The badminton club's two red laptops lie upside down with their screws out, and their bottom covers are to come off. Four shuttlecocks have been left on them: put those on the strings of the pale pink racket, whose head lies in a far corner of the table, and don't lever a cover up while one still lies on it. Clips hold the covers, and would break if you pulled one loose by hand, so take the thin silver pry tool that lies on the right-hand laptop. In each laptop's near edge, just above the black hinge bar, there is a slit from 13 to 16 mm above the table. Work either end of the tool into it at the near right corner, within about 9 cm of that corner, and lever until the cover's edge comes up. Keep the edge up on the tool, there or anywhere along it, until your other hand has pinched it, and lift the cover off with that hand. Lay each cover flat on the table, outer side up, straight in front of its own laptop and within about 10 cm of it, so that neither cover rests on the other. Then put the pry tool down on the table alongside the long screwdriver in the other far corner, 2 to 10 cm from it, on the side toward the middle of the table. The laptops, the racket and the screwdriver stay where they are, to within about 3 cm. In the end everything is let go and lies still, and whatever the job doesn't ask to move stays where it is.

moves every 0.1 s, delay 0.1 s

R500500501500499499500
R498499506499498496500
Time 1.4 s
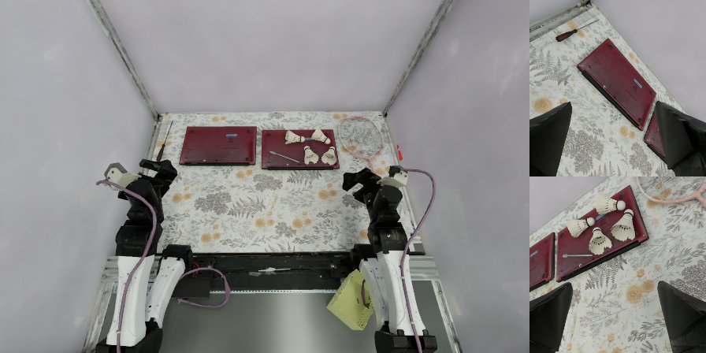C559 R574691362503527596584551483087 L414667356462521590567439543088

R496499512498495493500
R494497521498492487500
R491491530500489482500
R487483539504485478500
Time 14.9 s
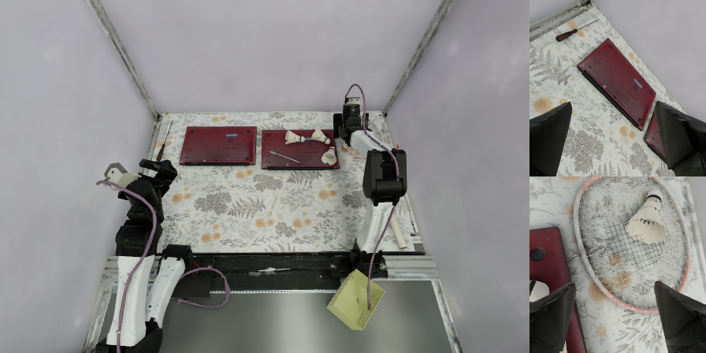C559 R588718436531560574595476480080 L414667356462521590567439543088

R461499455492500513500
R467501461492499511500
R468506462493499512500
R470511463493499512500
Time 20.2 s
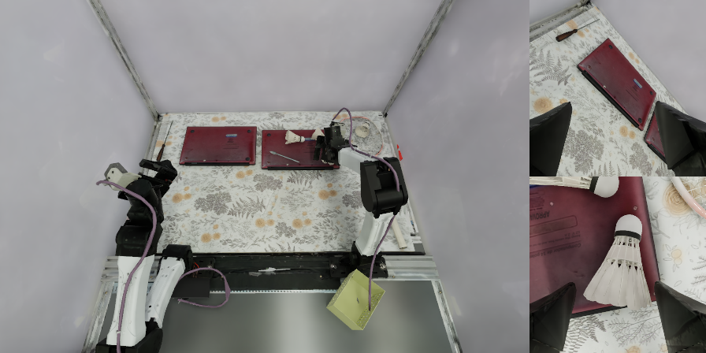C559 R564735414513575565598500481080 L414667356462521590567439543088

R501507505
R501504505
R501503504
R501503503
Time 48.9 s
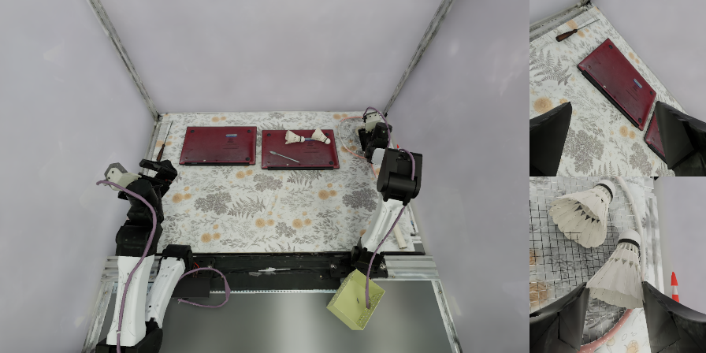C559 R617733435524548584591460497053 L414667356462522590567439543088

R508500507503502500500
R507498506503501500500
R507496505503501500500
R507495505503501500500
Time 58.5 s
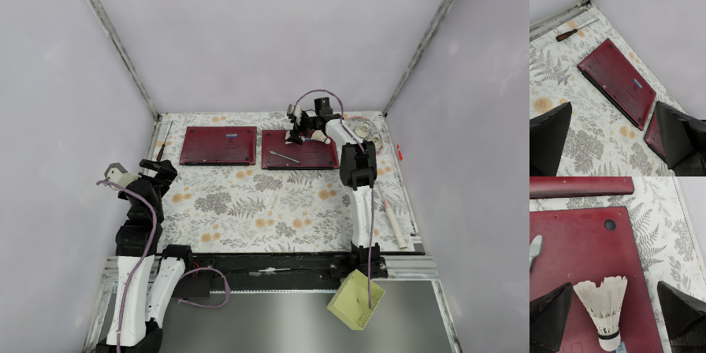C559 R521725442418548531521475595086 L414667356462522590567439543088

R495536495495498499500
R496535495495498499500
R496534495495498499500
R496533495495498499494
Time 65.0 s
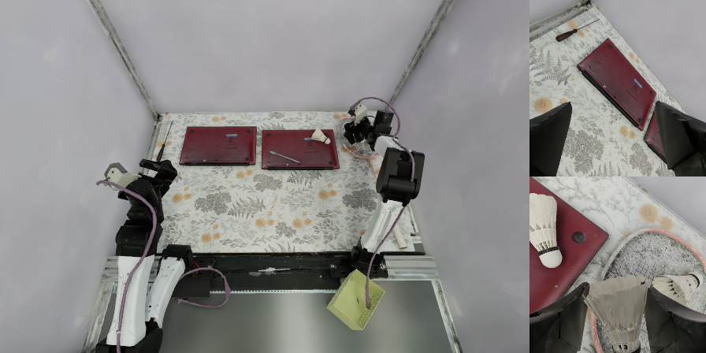C559 R589721440461546580581477554052 L414667356462522590567439543088

R516541498495509501500
R514544497494508501500
R514548496493508502500
R514550495492508502500
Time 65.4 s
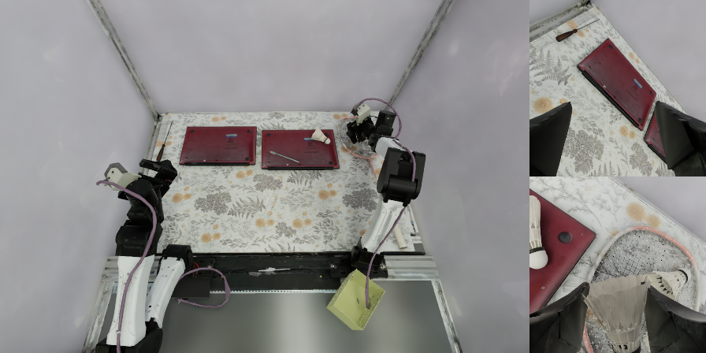C559 R591721441464544582583475550052 L414667356462522590567439543088

R513549495492508502500
R511546495493507502500
R509545495493506501500
R507546495493506501500
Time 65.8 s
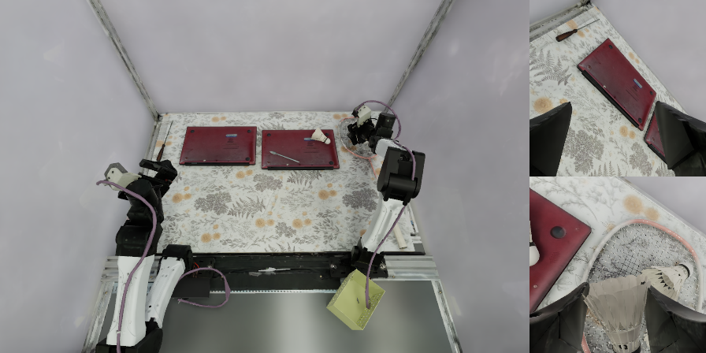C559 R592724441465545582584475549052 L414667356462522590567439543088

R507545495493506501500
R507544494493505502500
R506542493492505502500
R506540493492505502500
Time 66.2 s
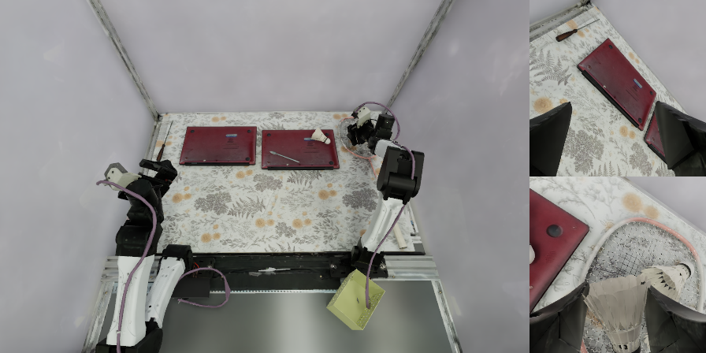C559 R593726442466545583584475548052 L414667356462522590567439543088

R506539493492505502500
R506539493492505502500
R505536493493504502500
R504526494495503501500
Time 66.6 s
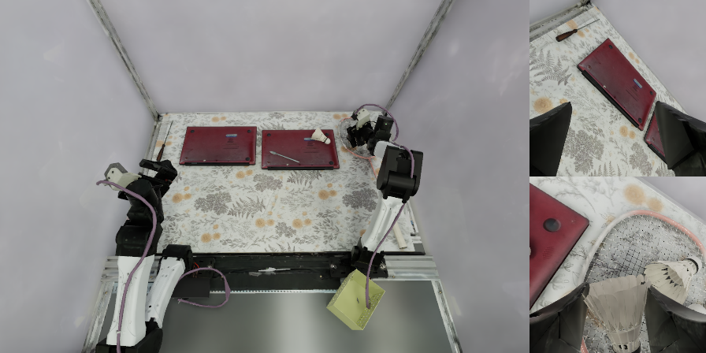C559 R593733440467548581585479548052 L414667356462522590567439543088

R503509498
R501495502
R500491504
R499493502
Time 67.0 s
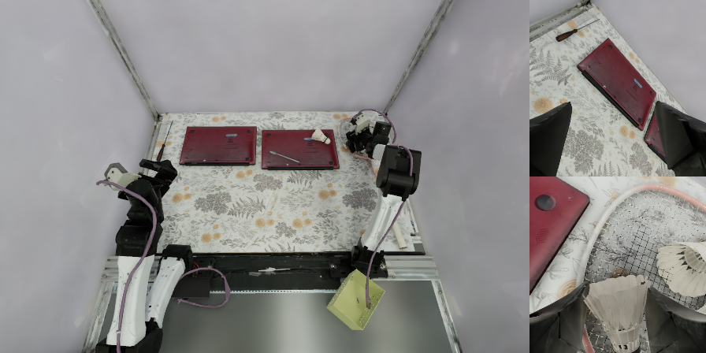C559 R594737439468550581586480546052 L414667356462522590567439543088

R499494501
R499495501
R499495501
R499495501
R499495501
R499495501
R499495501
R499495501500500500516
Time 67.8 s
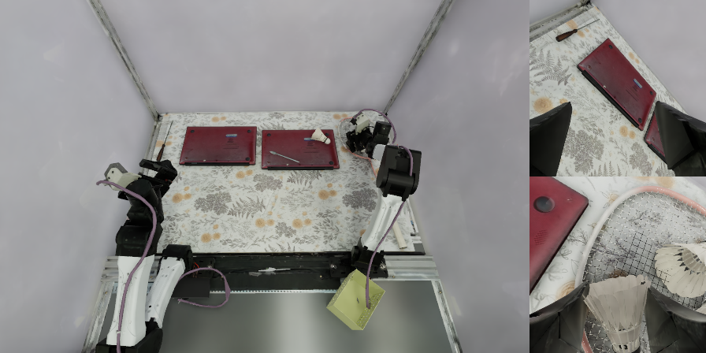C559 R594737440469550581586480546052 L414667356462522590567439543088

R499496501500500500516
R500496501500500500513
R500496500
R501496501
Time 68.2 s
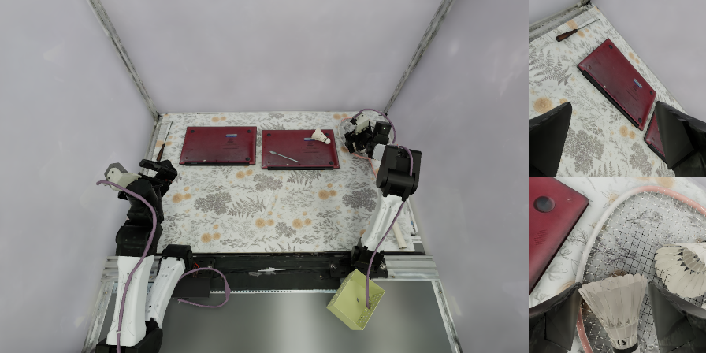C559 R594737439469550581586480546067 L414667356462522590567439543088

R500495501
R501495501
R499486503
R497478505501499499500
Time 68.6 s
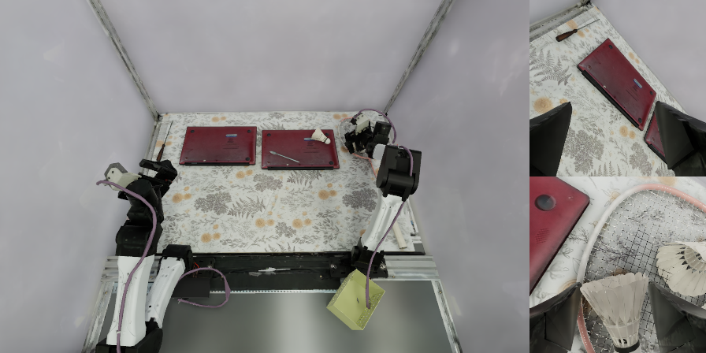C559 R594736439468551580586481546067 L414667356462522590567439543088

R488470507501495499500
R480468508500491498500
R466474506498485497500
R454483504496480497500
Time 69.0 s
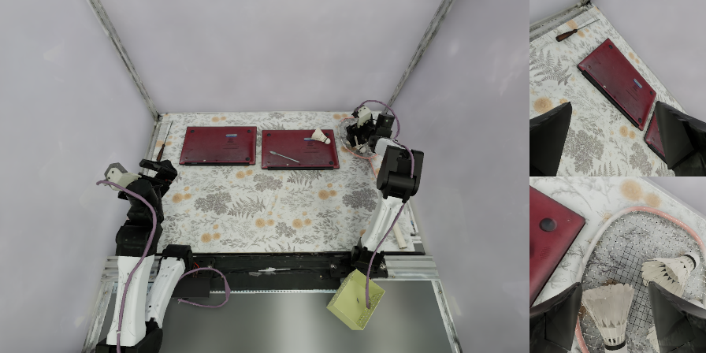C559 R593726442467549581585478548067 L414667356462522590567439543088

R458496499495481498500
R457501496494480498516
R456505494492479498516
R463507494493481498512
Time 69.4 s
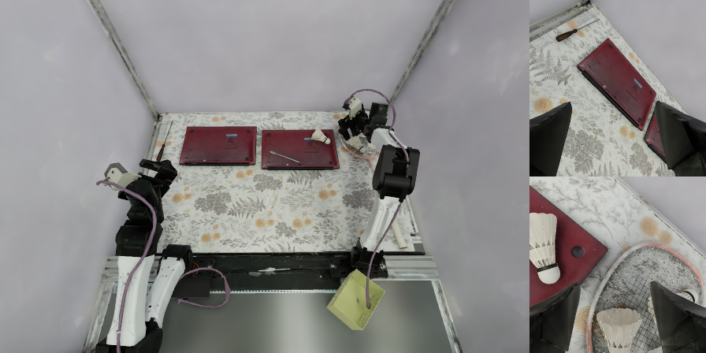C559 R581717445456551574575475562082 L414667356462522590567439543088

R456512496493479498500
R453525494490477498500
R461533493489481499500
R462539493489481499500
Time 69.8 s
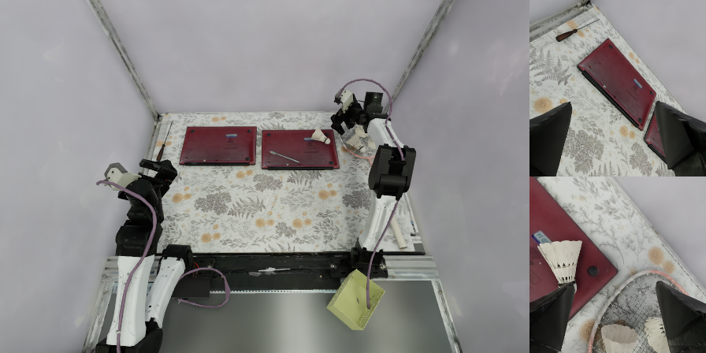C559 R570710447446552566562471573083 L414667356462522590567439543088

R466543491488483499500
R469541494490483499500
R470539495491485499500
R476537492491488500500
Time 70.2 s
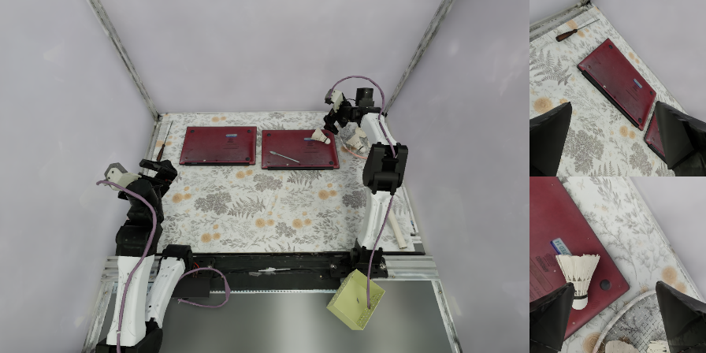C559 R563713447440556557551472581083 L414667356462522590567439543088

R480535492491489501500
R482534494492490501500
R483534495493491501500
R481536494492491501500
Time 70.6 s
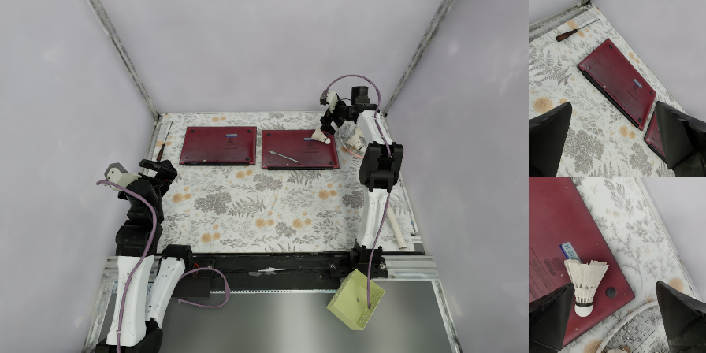C559 R560713447438558553546473584083 L414667356462522590567439543088

R480536493492491501500
R480534495493491502500
R483533494493492502500
R486533494493493502500
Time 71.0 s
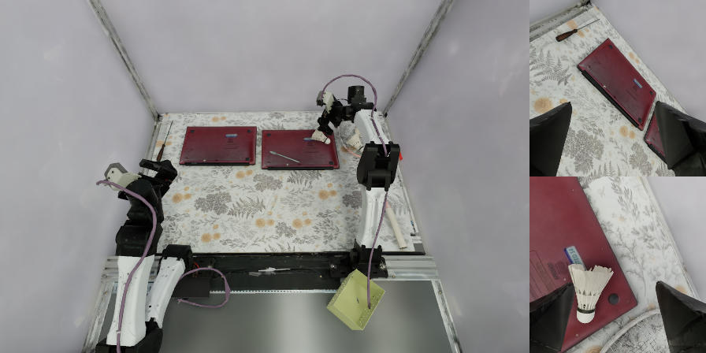C559 R557715448436559549542473587083 L414667356462522590567439543088

R489532494493494502500
R490531494493495502500
R490531494493495502500
R490531495494496503500
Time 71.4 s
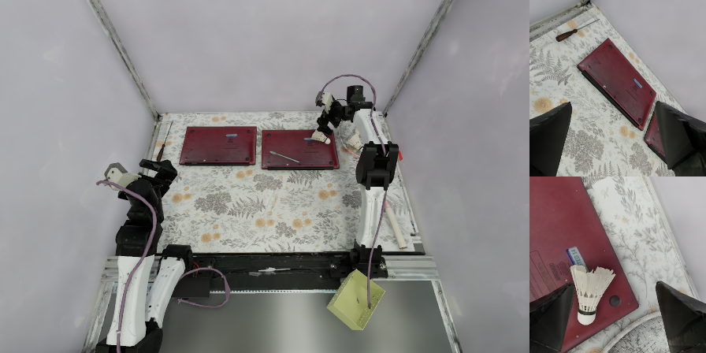C559 R556715447435560547540474588083 L414667356462522590567439543088

R491529495494496502500
R494521495495497502500
R497510496497498501500
R499501498
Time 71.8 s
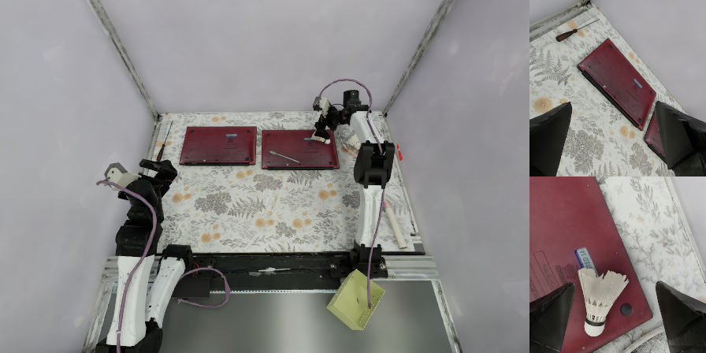C559 R554724446433561541537480591083 L414667356462522590567439543088

R501496500
R501495501
R501496501
R502496501
R501496501
R501496501
R502496501
R501496501
R501496501
R500504502
R499512502
R499512502
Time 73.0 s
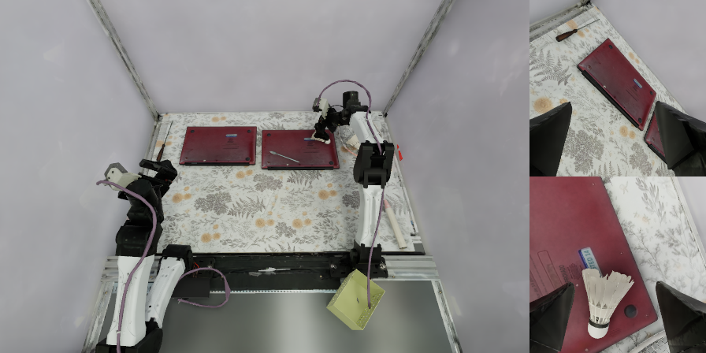C559 R553724446432561541537480591083 L414667356462522590567439543088

R498519502
R497522501
R496525501
R496526501
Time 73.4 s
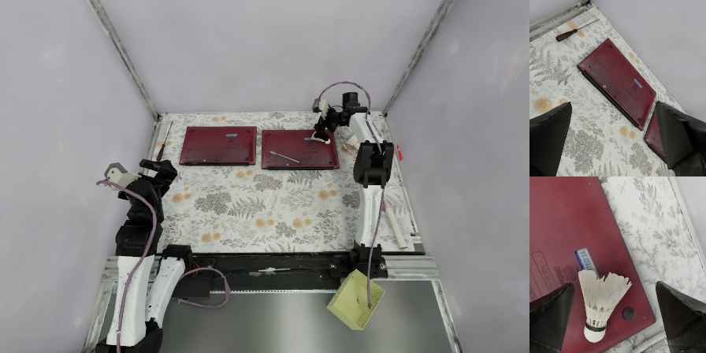C559 R553725447432560542537478590083 L414667356462522590567439543088

R496524500
R495526500
R496529499
R496532498497501500500
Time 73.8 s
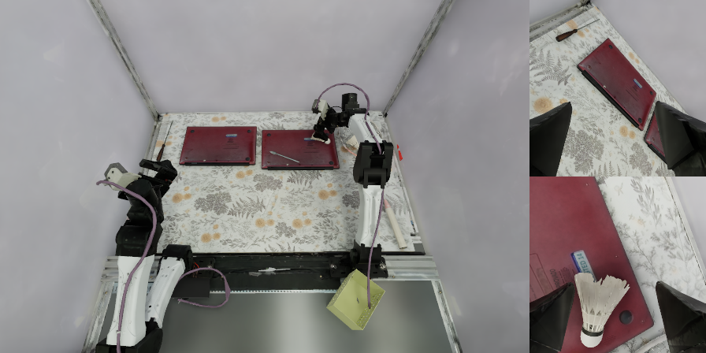C559 R553726448432559543537476590083 L414667356462522590567439543088

R496532497496501500500
R497530497496501500500
R497525498496501500500
R497523498496501500500
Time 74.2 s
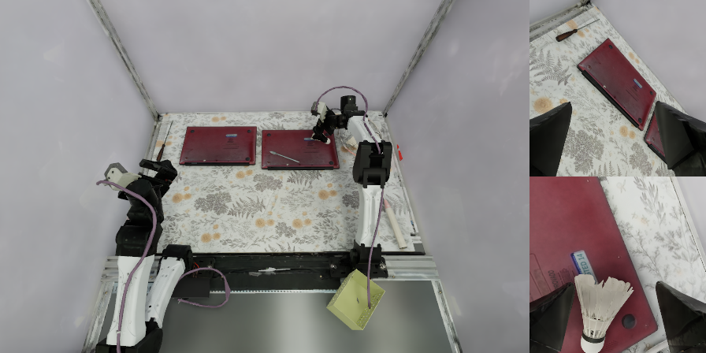C559 R552729448432559543536476590083 L414667356462522590567439543088

R497523497496501500500
R497523497496501500494
R497522497496501500494
R498522496495501500488
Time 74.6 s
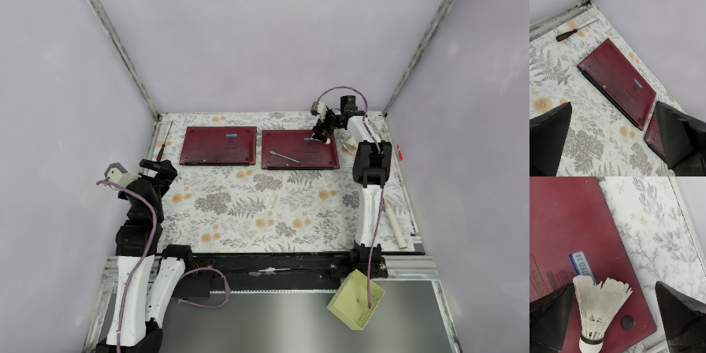C559 R552729448432559544536476590078 L414667356462522590567439543088

R498521496495501500488
R499516496496501500488
R501507498498501499488
R501499501500501499488
